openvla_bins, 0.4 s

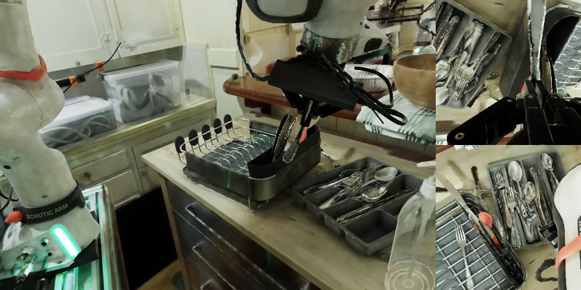R 188 -55 600, 6 61 79, -86 -37 35, 8. Camera 504, -11 -90 -43

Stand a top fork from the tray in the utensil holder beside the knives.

122 129 125 131 123 123 0
